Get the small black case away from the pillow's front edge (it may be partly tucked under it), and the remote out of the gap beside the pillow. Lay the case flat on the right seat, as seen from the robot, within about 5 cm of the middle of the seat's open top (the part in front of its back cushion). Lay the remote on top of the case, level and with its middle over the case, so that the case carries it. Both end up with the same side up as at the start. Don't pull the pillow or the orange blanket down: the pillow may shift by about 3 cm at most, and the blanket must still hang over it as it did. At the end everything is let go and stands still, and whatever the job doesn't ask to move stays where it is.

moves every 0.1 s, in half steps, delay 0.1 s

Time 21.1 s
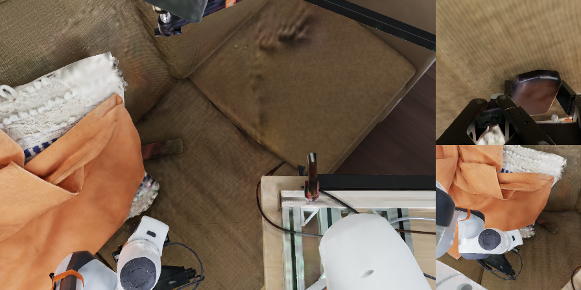C569 R450819305486592537407500463054e475671231

R546474470e524482430
R554450507501500499490e516464447
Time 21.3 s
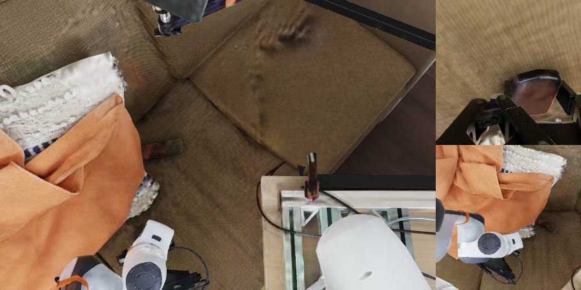C569 R454818302486592536407500464054e477670226

R548434542502500496490
R543440580497504494490
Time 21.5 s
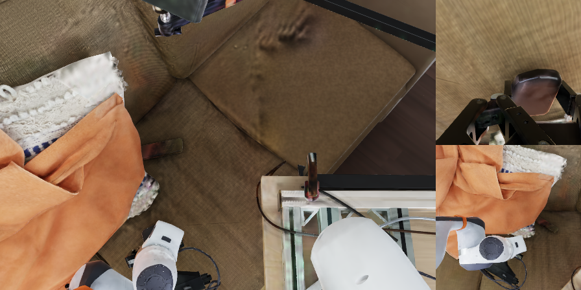C569 R460813303487592538407502463054e478667221

R536452599494504494490
R531460605496504493490e471468580
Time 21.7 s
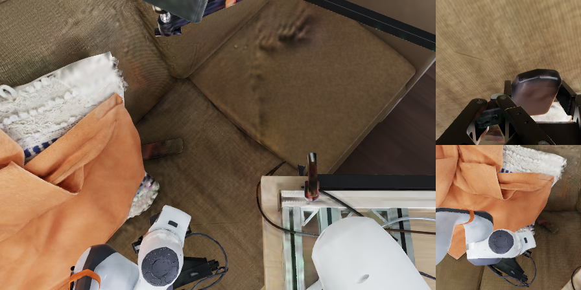C569 R464807313490592537406504465054e476662225

R532462594497502491490
R530462587499502490490
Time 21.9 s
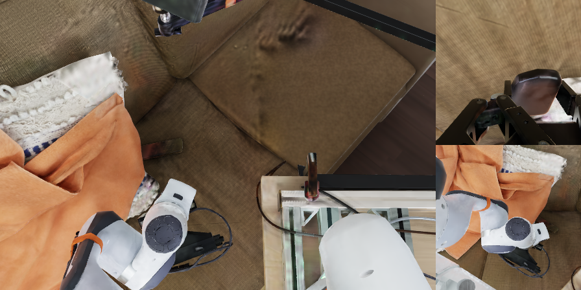C569 R468803325493593536406506466054e473659234

R530464590499504490490
R534470600497504491490
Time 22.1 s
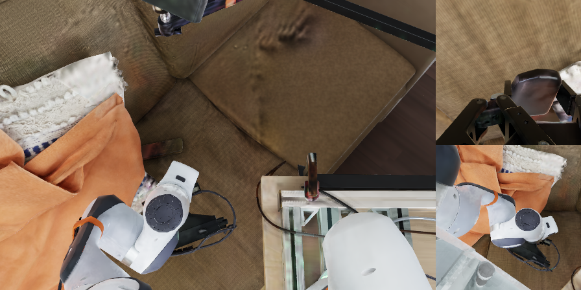C569 R472800334497593537406510467054e472657241

R536474604497504491490
R537480600499504493490
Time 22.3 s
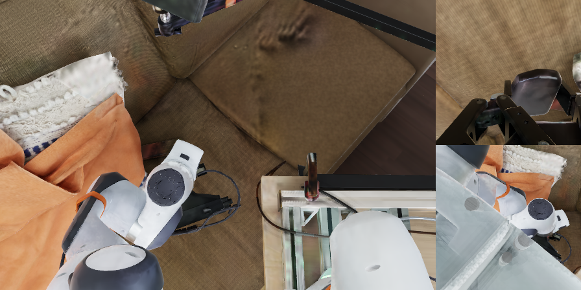C569 R476797345500593536406512468054e471655250

R540484594499504493490
R543490594500502492490
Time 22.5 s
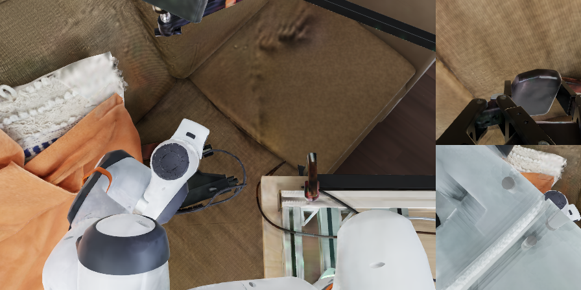C569 R481795355503594535406515470054e471655259

R548494597499502490490
R550502599500504492490
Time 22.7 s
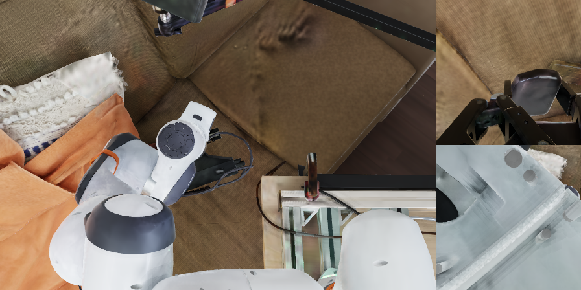C569 R486794365507593535406518471054e472656265

R551504598499504493490
R553508593500502494490
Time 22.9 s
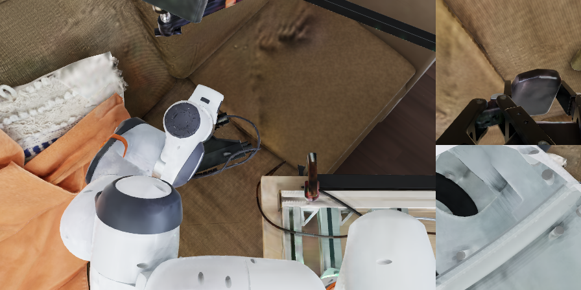C569 R492794375510593535406521472054e473659272

R556512593500502494490
R557516592500502494490e532530580
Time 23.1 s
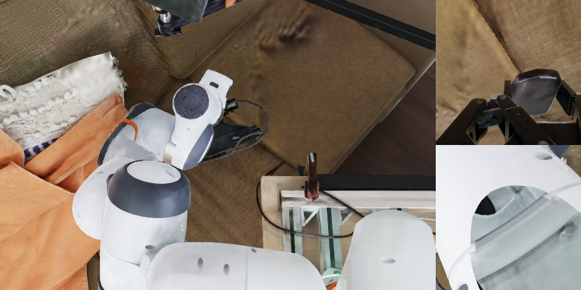C569 R499795385513593534406523473054e475663279

R560518592500504494490e540526586
R563516592
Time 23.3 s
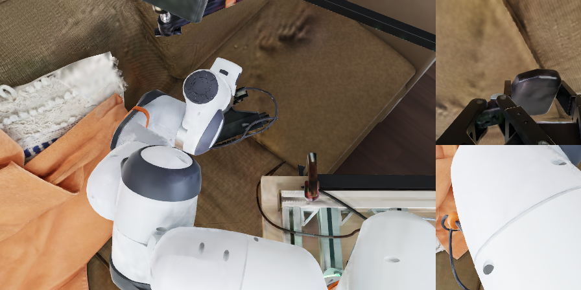C569 R506797394516593534407525474054e478667286

R566516589501502499490
R569518581
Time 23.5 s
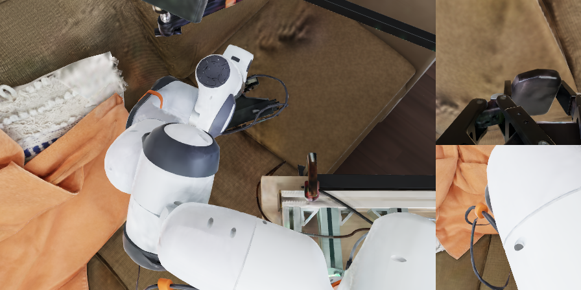C569 R513799403517593534407526476054e483670295

R570516577501500501490e566510584
R577514573503500509490e581490597
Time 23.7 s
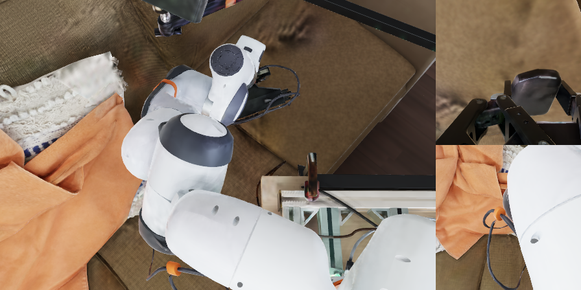C569 R521801410518593533407527476054e488673302

R584510574505500514490
R592510562505498520490
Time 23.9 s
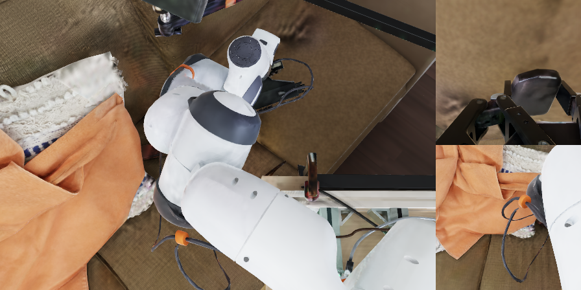C569 R530803417515593534406524477054e496673311

R589516542505498523490
R590520533505498526490e610488569
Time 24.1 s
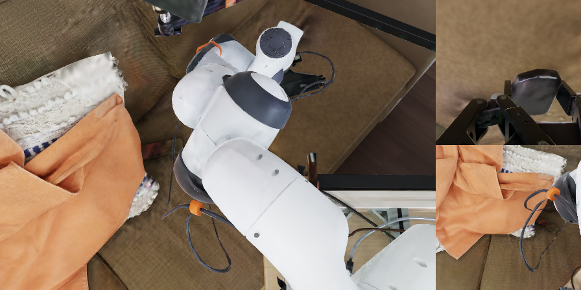C569 R541805422509593535404517477054e506673319

R594522538506498527490e623492565
R573530536507500521490
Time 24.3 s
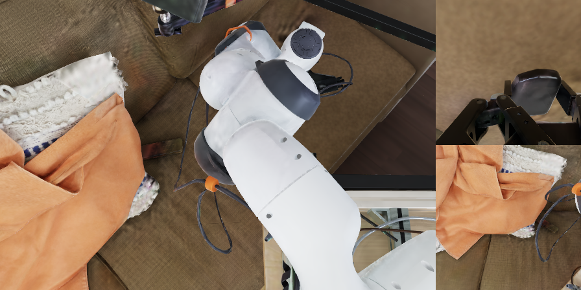C569 R551808425500594535403509477054e516673325

R550540527505500514490
R510544510
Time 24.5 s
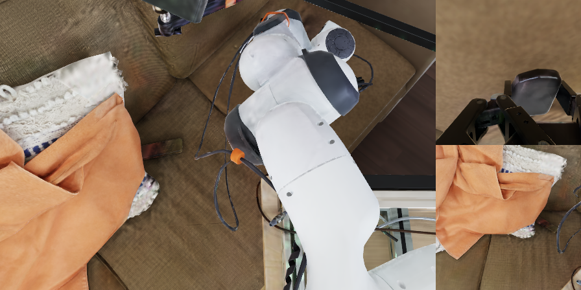C569 R560811428492593537403501477054e528675330

R497534508504500502490
R501508513e524510505
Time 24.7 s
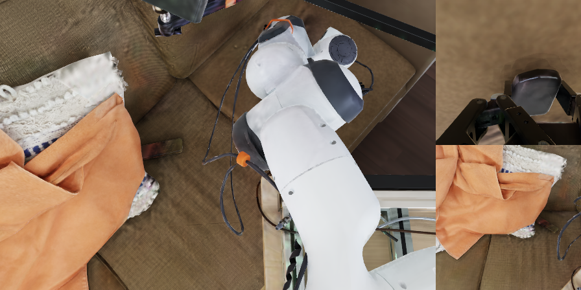C569 R560817427491593537403500477054e530680330

R505496511e521496508
R503490511
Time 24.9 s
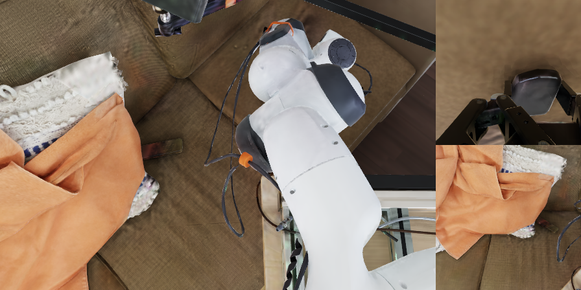C569 R560818428491592538403500477054e532681330

R497492508
R494494506
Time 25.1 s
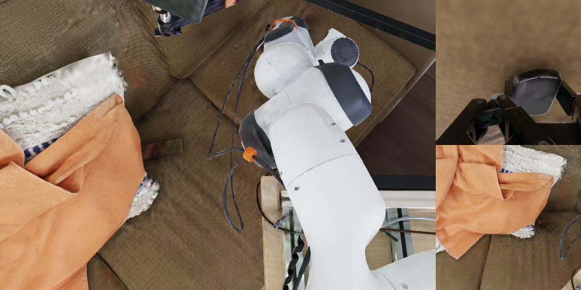C569 R561818428490592538403499477054e533681330

R500494506
R501494504
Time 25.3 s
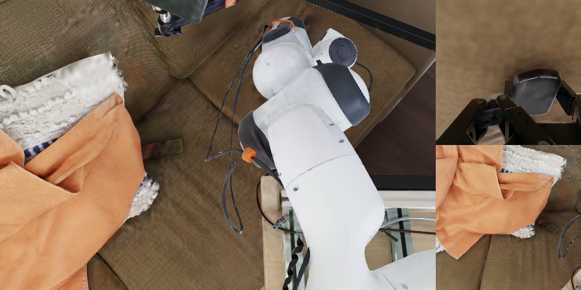C569 R560817428491592538403500477054e533681330

R500496503
hold
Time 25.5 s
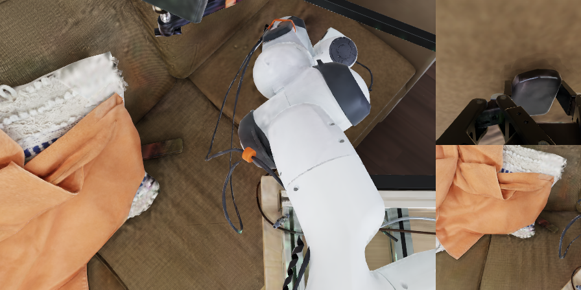C569 R560817429491592538403500477054e533681330

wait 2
R500506500
R500512500
R500514500
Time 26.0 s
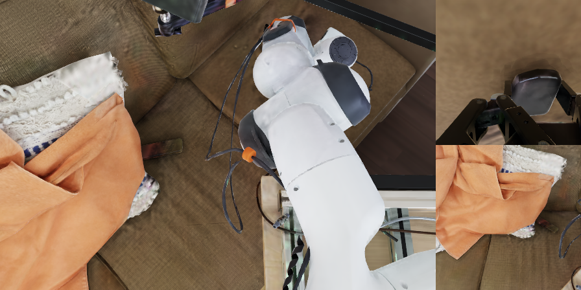C569 R560817429491592538403500477054e533681330

R501514501
R501512504e521510502
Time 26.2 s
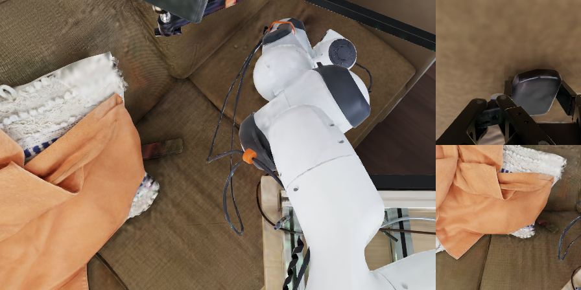C569 R560819428491592538403500477054e534682330

R501508504e523504503
R500500500
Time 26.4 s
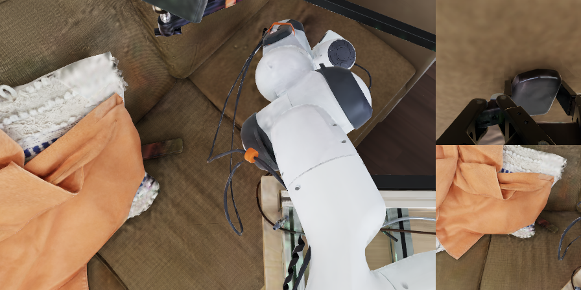C569 R560820428491592538403500477054e535683330

hold
hold
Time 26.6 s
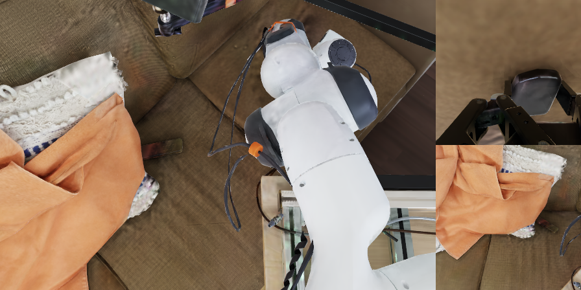C569 R560819429491592538403500477054e536682330

hold
hold
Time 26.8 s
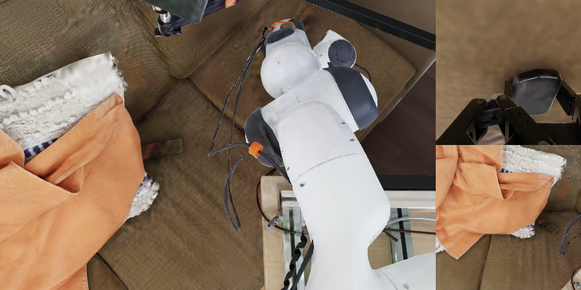C569 R560819429491592538403500477054e536682330

R500500500499500499515
R500500500499500499515
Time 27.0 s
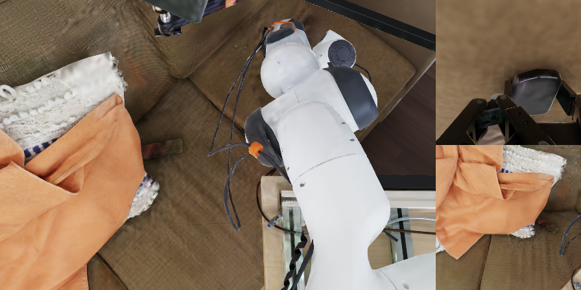C569 R560819429491592539403500477054e536682330

R500500500499500499515
R501500499500500500509
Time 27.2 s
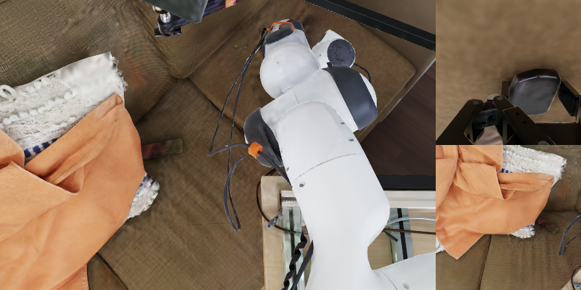C569 R560819429491592538403500477064e536682330

hold
hold
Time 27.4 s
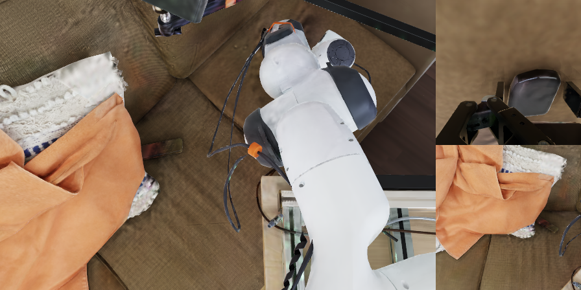C569 R560819428491592538403500477069e536682330

hold
hold
